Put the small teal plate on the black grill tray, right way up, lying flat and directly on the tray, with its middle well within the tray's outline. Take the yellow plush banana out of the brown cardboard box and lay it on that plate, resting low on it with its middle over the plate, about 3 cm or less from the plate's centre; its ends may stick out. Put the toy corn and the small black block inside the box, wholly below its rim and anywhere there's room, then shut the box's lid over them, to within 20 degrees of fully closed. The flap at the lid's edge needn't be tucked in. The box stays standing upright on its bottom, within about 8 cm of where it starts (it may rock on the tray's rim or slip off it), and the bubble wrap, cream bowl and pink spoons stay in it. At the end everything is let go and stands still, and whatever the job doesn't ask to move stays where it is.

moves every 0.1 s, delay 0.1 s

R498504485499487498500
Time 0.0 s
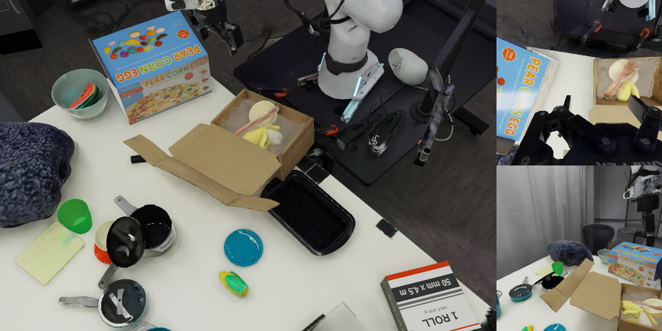C557 R483704471511598514579500438088e578615520

R496507471498475495500
R492511454496462493500
R488512443495455491500
R485513437494452490500
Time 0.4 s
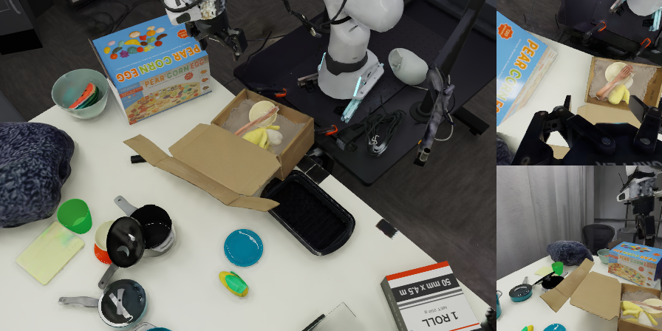C557 R484707462511598516594495465088e574615517

R483513436494450489500
R481513436493450489500
R481513436493449489500
R481512435493449488500
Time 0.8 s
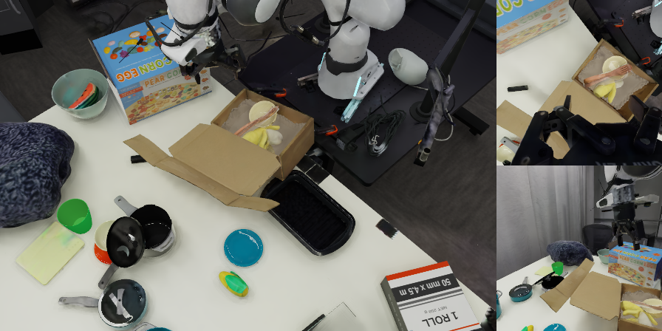C557 R482711445513598517597484516088e564616506

R482512434492449488500
R483512434492449488500
R484512434493450488500
R485511435493450487500
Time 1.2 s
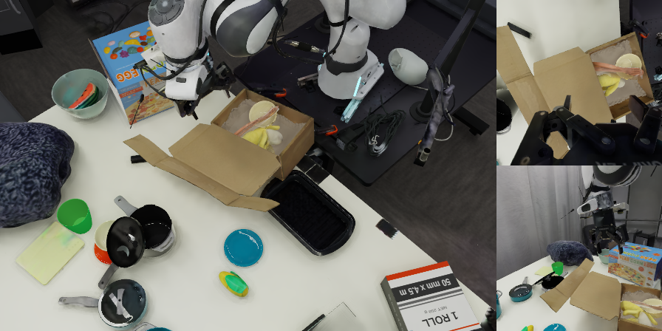C557 R478716427514597517574478563088e554619494

R487511435493449486500
R487511435492449486500
R487512434492449486500
R488513434492450486500
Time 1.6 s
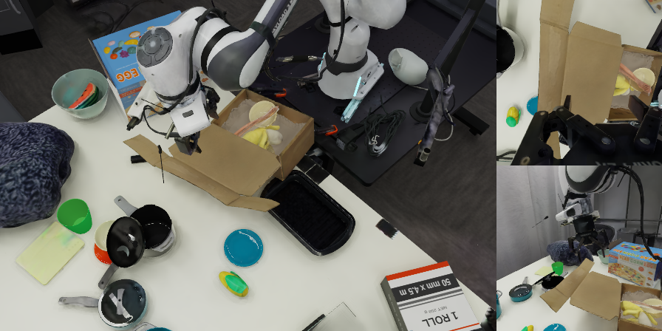C557 R476721410516597519530477593088e546626481

R488514433492450485500
R489516432491450484500
R488519431490449483500
R491525429489449483500
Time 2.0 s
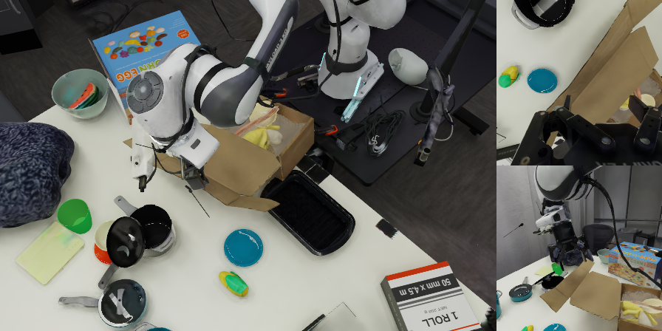C557 R476726391519596521477484596088e537638468

R493531427488448483500
R502542431487456485500
R508551436486464488500
R522561452491484488500
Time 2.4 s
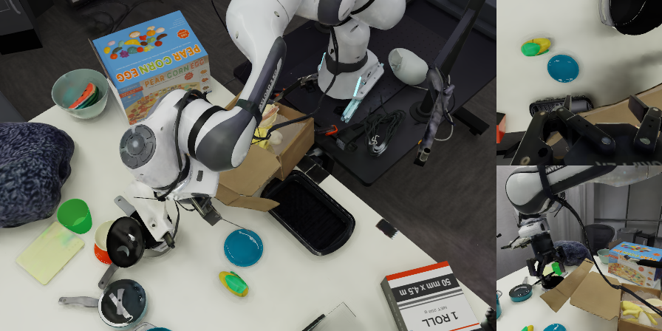C557 R479737372522595521434499575088e528655458

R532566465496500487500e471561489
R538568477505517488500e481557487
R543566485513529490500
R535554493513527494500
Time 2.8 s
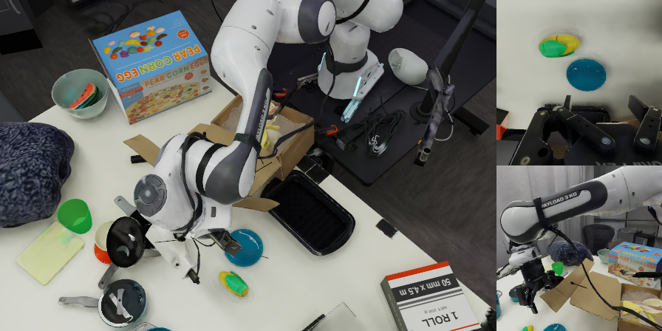C557 R491758365535591521440505580088e522669454

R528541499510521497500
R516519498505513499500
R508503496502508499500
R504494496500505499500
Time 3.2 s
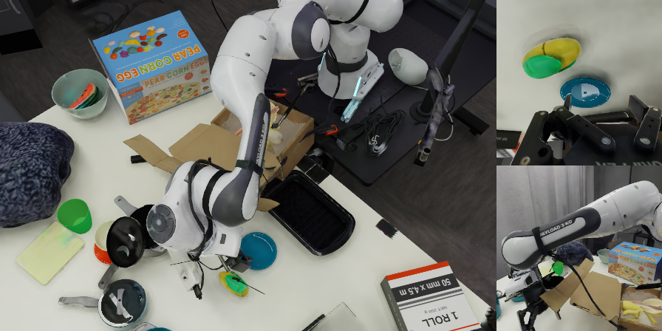C557 R497770366540588524453497588088e520676452

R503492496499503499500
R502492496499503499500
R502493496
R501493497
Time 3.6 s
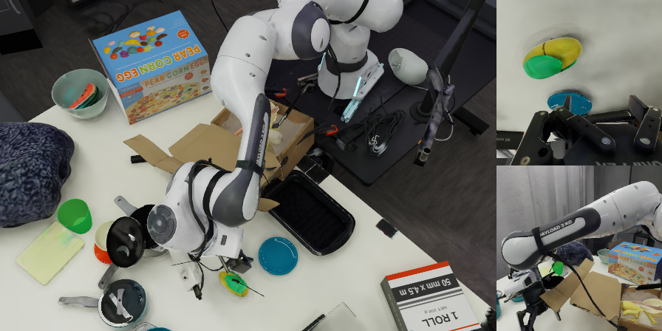C557 R498769366541588524454497589088e520676452

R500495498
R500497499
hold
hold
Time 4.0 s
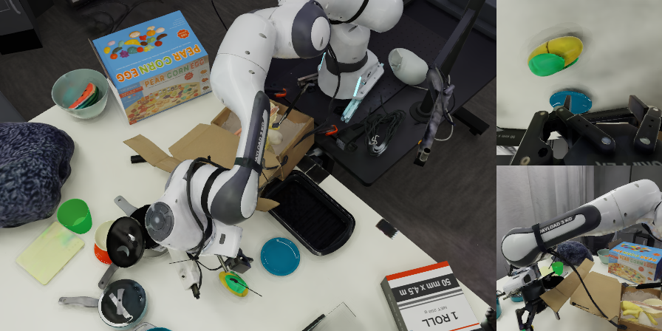C557 R498768365542588522456498590088e520675453

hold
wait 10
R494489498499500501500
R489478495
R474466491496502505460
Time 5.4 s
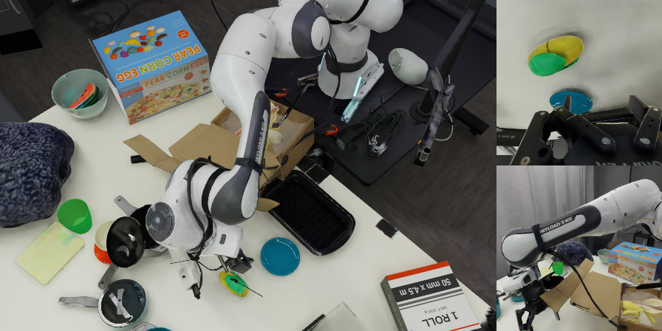C557 R497767364542588522456499590088e520675453

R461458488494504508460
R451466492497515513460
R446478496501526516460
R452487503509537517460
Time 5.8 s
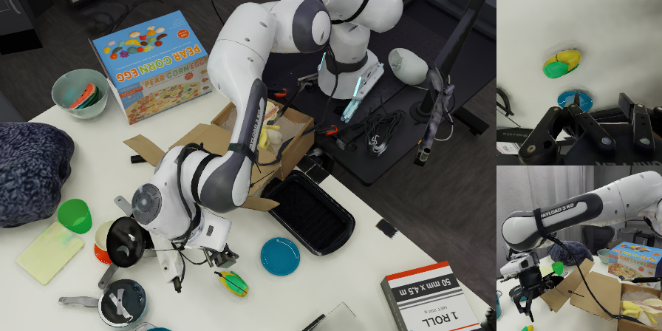C557 R486756361535593512468500595053e520672454

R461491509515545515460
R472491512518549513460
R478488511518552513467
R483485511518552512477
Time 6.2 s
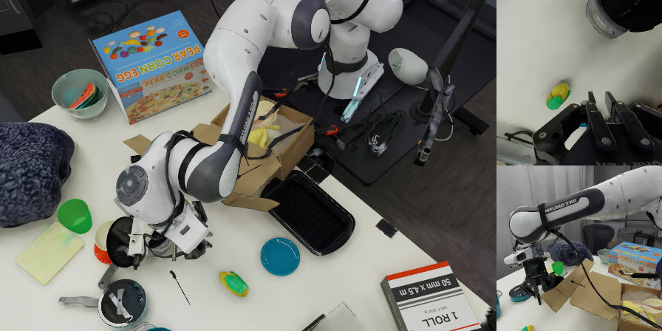C557 R475755364528595512517483597012e520669455

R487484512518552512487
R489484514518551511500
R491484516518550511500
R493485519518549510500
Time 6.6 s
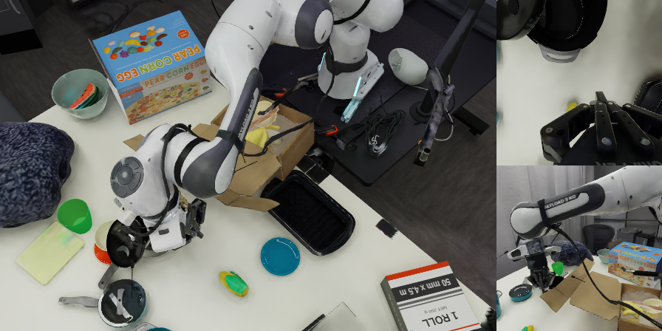C557 R471751367524596513561474575000e521667455

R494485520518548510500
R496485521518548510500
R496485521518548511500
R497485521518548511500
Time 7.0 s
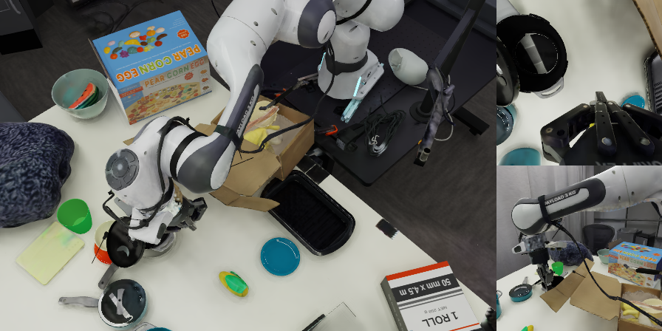C557 R468748371523596516591473531000e522665455

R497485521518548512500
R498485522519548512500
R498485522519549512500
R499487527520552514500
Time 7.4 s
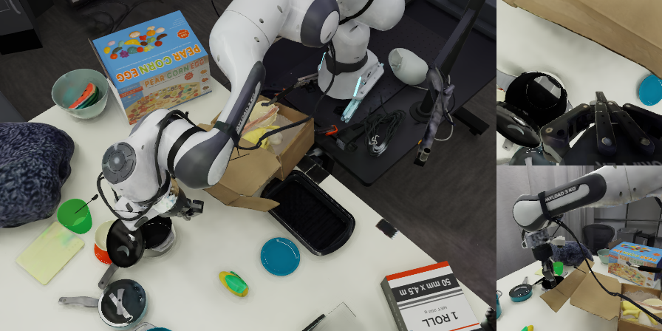C557 R465745377521595522595485473000e524662456

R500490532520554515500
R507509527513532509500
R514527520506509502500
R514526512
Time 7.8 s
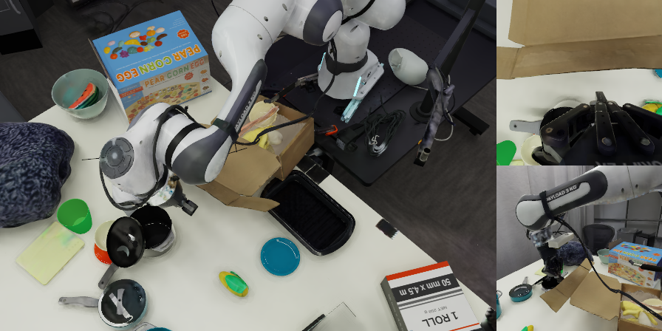C557 R464746384521594526578500438000e525660456

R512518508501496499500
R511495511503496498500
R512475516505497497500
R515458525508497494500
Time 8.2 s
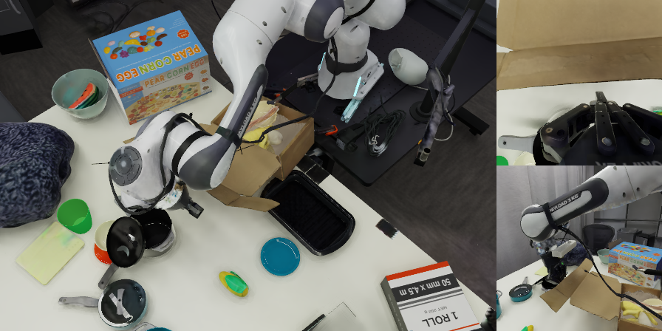C557 R467751386522593528578500438000e526657457

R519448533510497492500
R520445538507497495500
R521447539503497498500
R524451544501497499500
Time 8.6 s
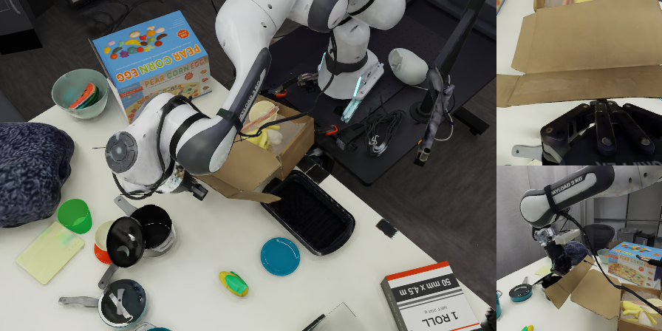C557 R471737394526591533578500438000e529650461

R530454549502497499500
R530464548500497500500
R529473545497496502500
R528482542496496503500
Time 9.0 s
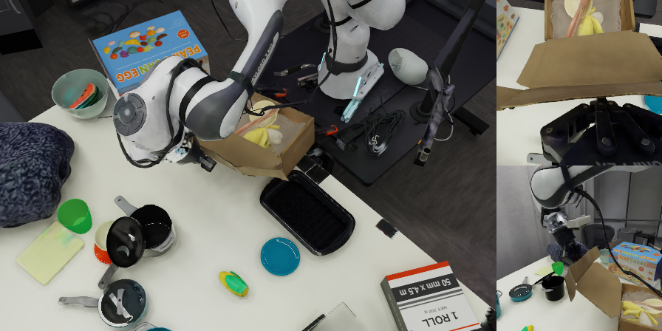C557 R477725405526591533578500438000e536637470

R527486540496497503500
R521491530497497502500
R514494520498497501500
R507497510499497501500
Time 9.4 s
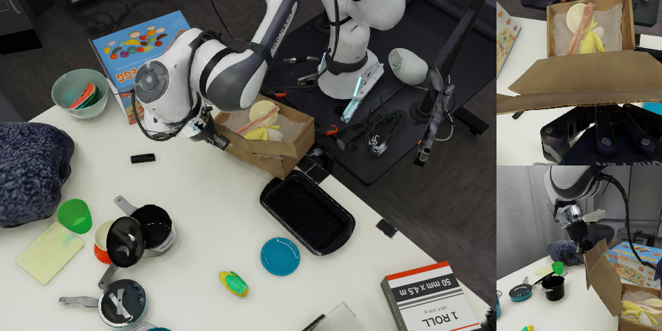C557 R483722414524592531578500438000e543628478

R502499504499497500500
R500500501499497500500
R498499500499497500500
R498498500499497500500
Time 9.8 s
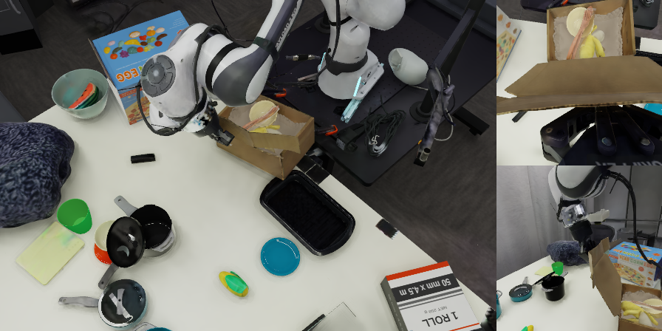C557 R484722415524592531579500439000e545626480

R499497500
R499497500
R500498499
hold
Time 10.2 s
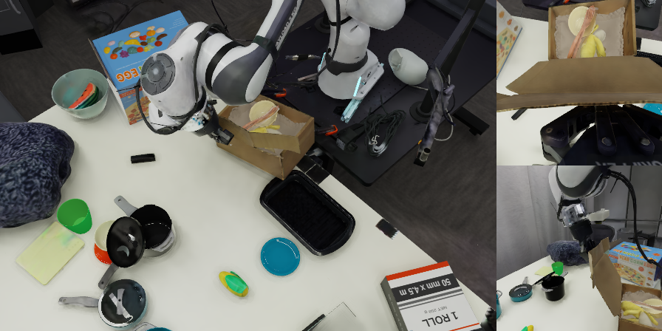C557 R484722415523593530580499440000e545626481

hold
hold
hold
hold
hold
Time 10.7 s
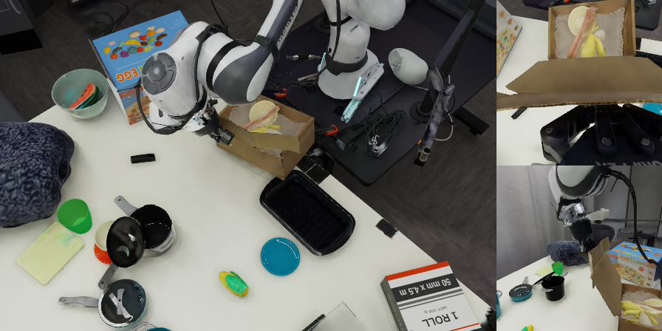C557 R484722415523593530580500440000e545626480

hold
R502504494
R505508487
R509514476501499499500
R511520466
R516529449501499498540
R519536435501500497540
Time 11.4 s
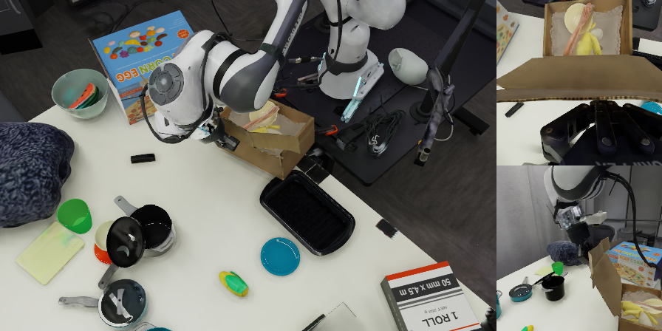C557 R488725409522592532582500443003e544628476

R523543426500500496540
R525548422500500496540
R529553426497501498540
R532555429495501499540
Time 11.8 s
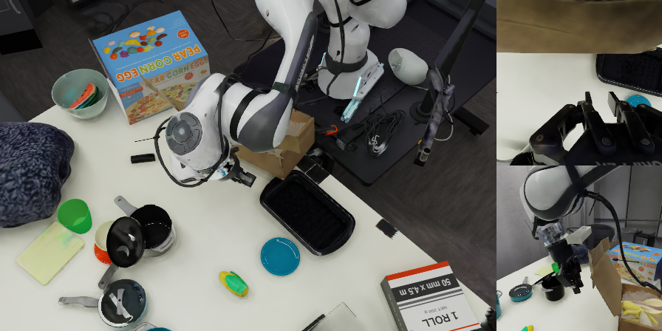C557 R497738390523592532584498446042e542636466

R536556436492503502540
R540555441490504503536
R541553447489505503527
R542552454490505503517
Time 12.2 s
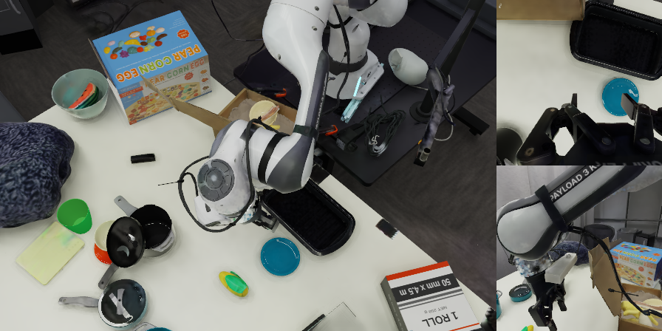C557 R509755372519595523585496447080e542643457

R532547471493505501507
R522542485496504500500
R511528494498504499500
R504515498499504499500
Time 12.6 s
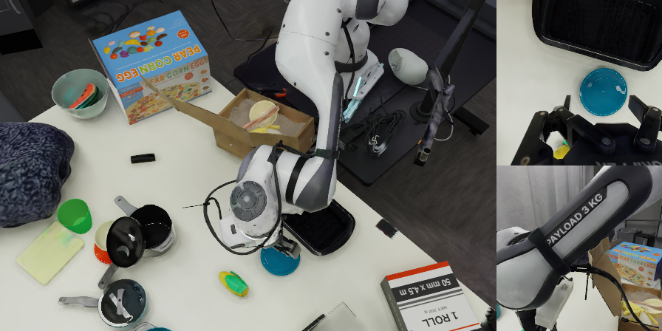C557 R517768366517597518584495447088e544646454

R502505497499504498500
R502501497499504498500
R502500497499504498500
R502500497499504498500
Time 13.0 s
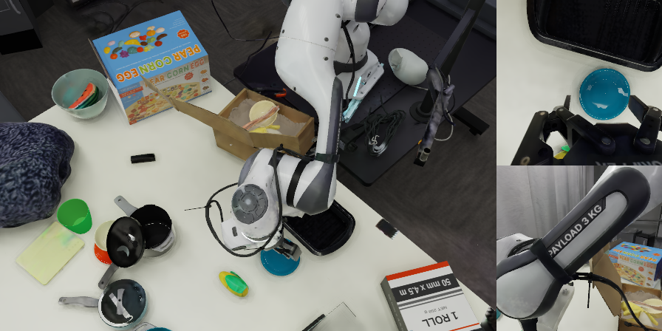C557 R517769366517597518584495446088e544647453

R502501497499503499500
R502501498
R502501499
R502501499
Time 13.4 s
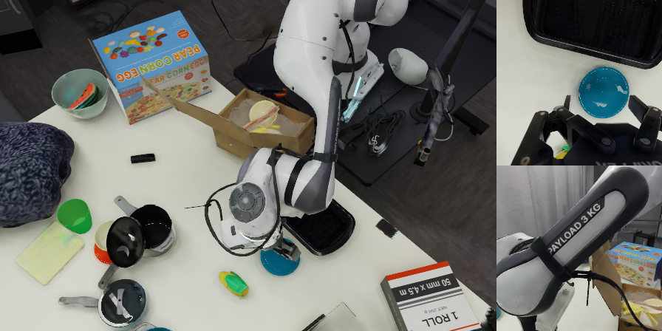C557 R517769365519597516583494444088e543647453

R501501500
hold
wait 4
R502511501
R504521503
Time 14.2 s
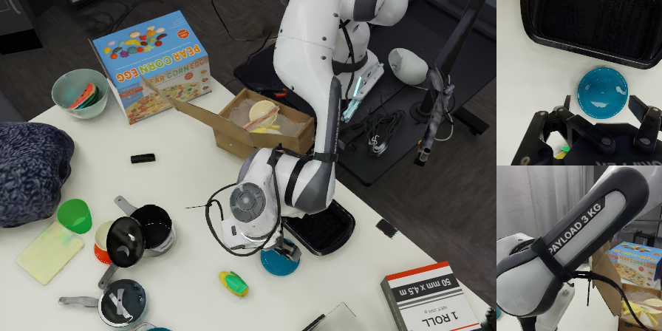C557 R517769365519597516582493444088e543648453

R506526504
R506527504
R505521502
R504515501
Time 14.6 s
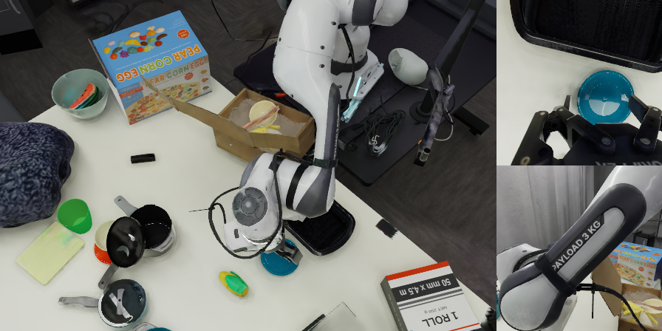C557 R519776367519597516582493443088e542649452

R504508499501499502500
R504505497502499504500
R503504497505498507500
R500505498507498510500
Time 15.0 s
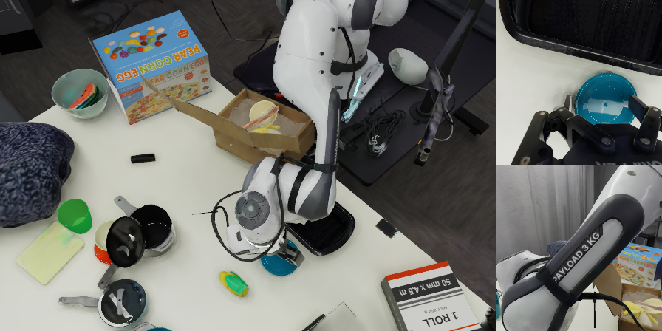C557 R521779366519597517582494443088e543651451

R496505499507498510500
R494505499506498509500
R492503500505498507500
R490501500504498505500
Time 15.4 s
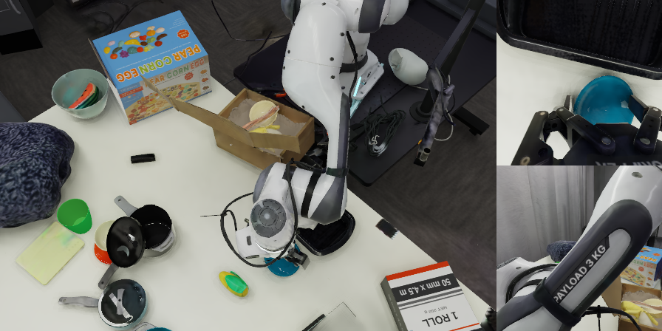C557 R523781366513597520583500444088e545651449

R490501501504498504500
R490501501504498504500
R490502501504498504500
R491502502504498504500
R493502501503499503500
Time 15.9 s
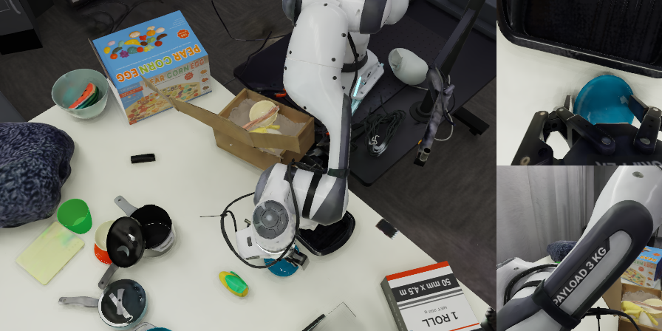C557 R521781366511597521583503444088e546652449

R495503501502499502500
R497503501
R498503501
R498503501
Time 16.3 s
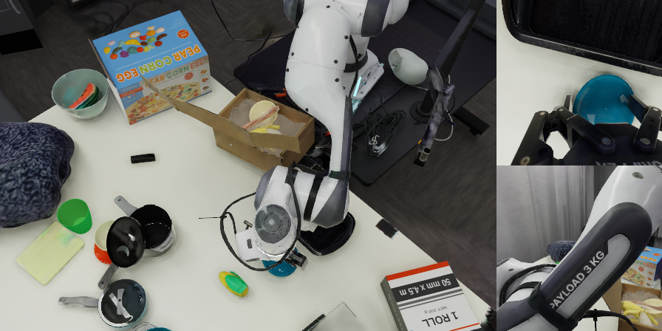C557 R520780366509597523584505445088e546652448

R499503501
R499504501
R499504501
R499503501
R499503501
R500503501
R500503501
R500501501500500500460
R501499500500500500460
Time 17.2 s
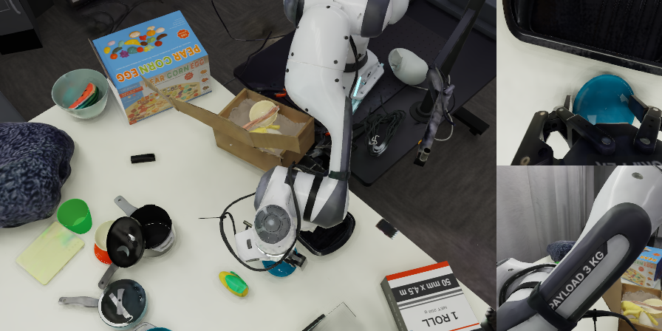C557 R520780366509597523584505445085e546652448

R503497500500500500460
R508499502501500499460
R512500501501500499460
R515501501501500499460
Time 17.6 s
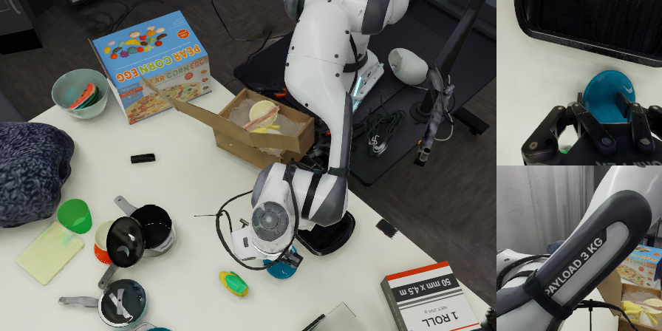C557 R518774364508597522583506445049e547651448

R516500500501500499460
R516497500501500498460
R516491498501500498460
R515485496501500498460
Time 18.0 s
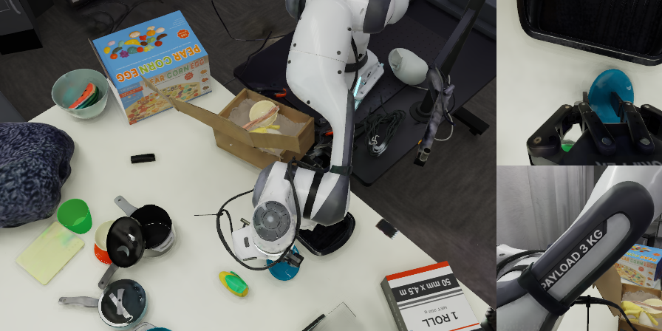C557 R518772363508597523583506445038e547651449

R515477493501500498462
R514471492500500498465
R512464491500500498469
R509459491500500498475
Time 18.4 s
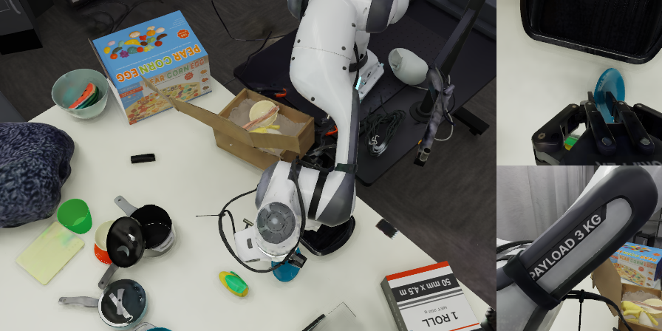C557 R520765360507597524584507446018e548650448

R505454492500501498481
R502451493499501498490
R503460494499500498490
R504468497499500498490
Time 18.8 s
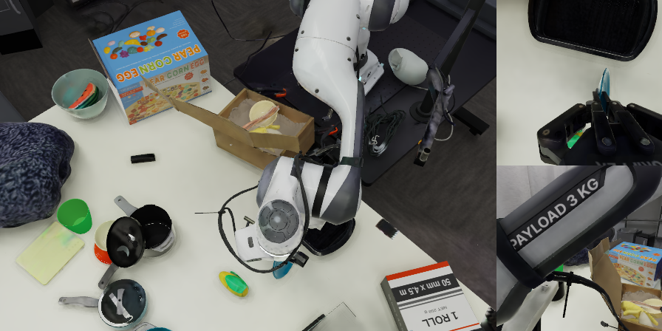C557 R520756357507597524583508445009e549650449

R506478499
R507484501
R507486501
R507486501
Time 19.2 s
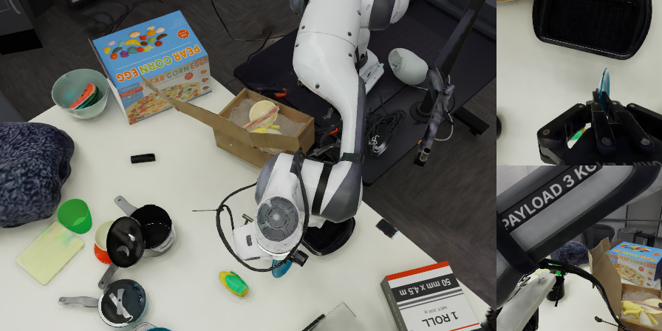C557 R519754357507597525583508445009e549649449

R507486501
R507488501
R506492501
R504498502
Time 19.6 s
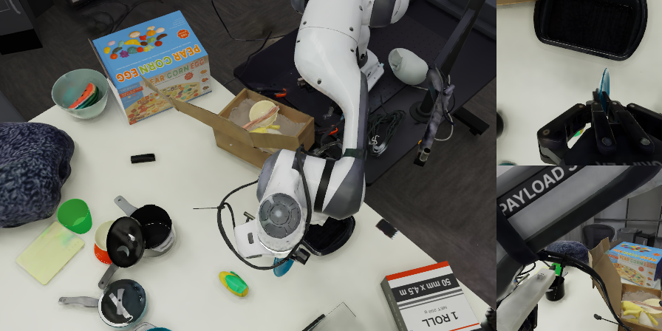C557 R520750356507597524583507445009e550648450

R503502502
R501504503
R500504502
R500502501
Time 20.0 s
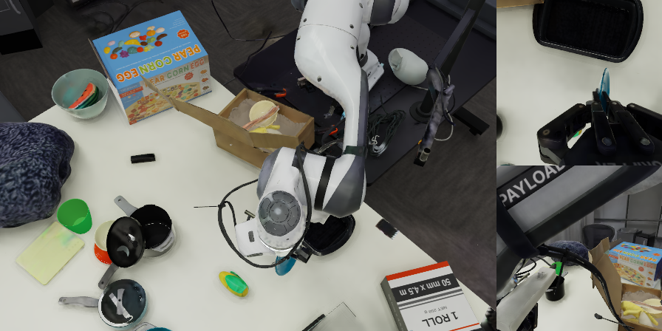C557 R521750357509597524583506444009e550647450

hold
hold
R500500498
R499500498
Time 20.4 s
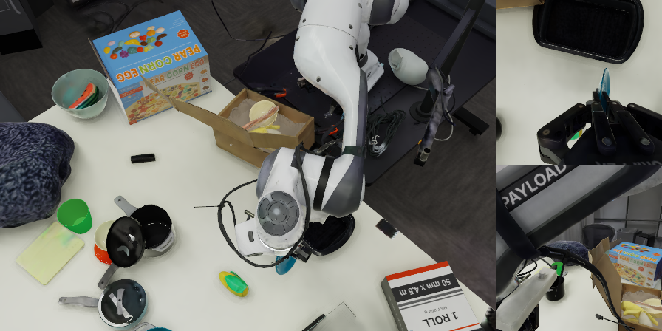C557 R521750357509597524583506445009e549647450

R499500498
hold
hold
hold
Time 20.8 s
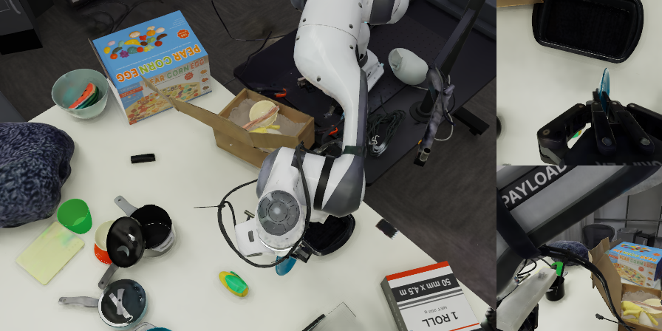C557 R521750357509597524583506445009e549647451

hold
R506485505498498495491
R513470510497496489491
R524448519494493483490
R532430528493491480491
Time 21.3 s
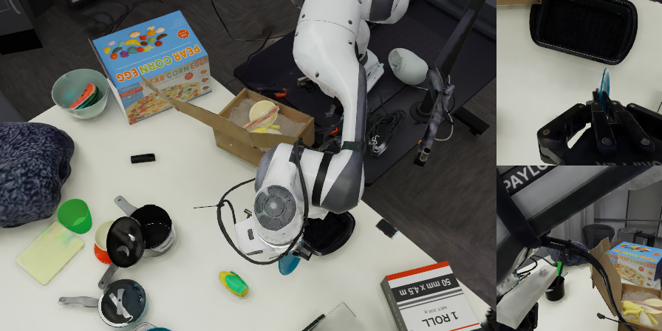C557 R524745357516597520585496448009e549643454

R543423537492490482491
R550422542492490486491
R561432549491493493490
R568442555490497499491
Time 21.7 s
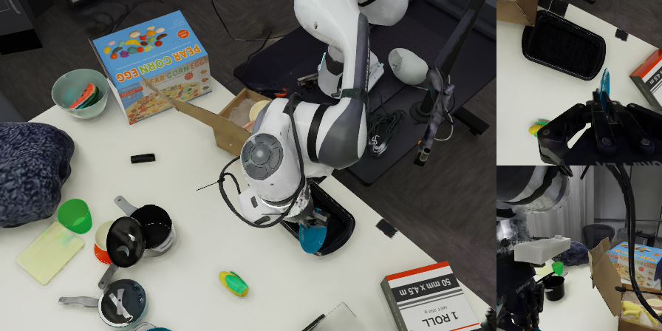C557 R537722365531594512587477457009e553631469

R564463563489506503491
R557479570488514505491
R529509583488529505491
R504532593488542503491
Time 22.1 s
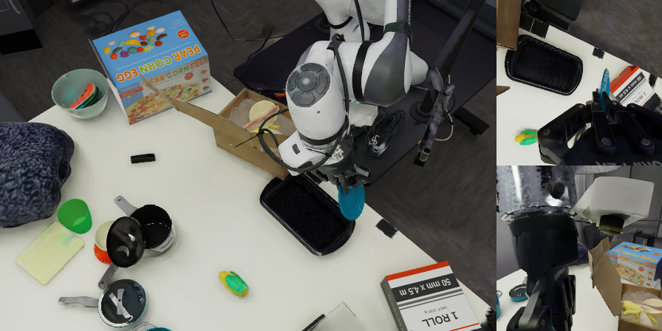C557 R553713377531595501585472455009e565619488

R475557584491549502491
R457576576495551501491
R457583551498548504491
R465578525500546506491
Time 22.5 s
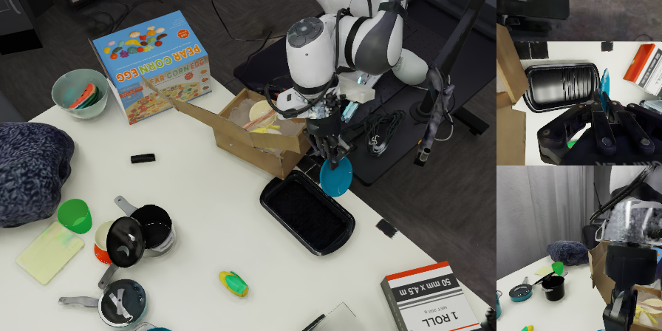C557 R545732402522595476553468422009e577615509

R482565498506540512491
R495556478511536516491
R506542465515527516491e468507440
R507532457516523517491e461509441
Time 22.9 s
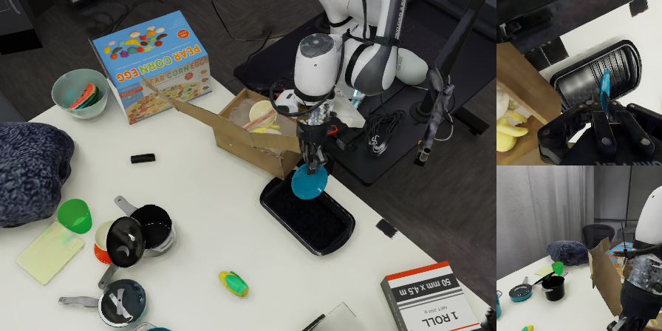C557 R540749406500598480527480406009e576615503

R510529452519522517491e450515434
R505523450517520517491e448518434
R501527458513514512491e451519441
R496530465507508506491e454519449
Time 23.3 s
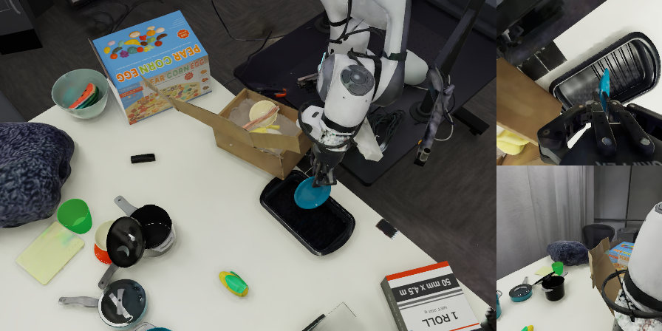C557 R544755400483598495515498401009e569617493

R493526473503504501514
R492519481502503499508
R493512485501502499517
R495508486500502500507
